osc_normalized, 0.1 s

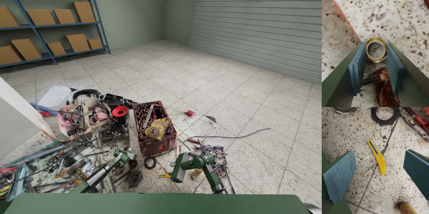R 392 -80 193, 18 38 -91, 91 -42 0, 60. L 559 253 18, 35 -10 -93, -27 -96 0, 23. Base. Camera 139 -1 1007, 73 0 -68, 0 -100 1

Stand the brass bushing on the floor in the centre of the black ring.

[0.000, 0.000, 0.000, 0.000, 0.000, 0.000, -0.39, 0.025, 0.000, 0.090, -0.002, -0.010, 0.003, 1.00, 0.000, 0.000, 0.000]
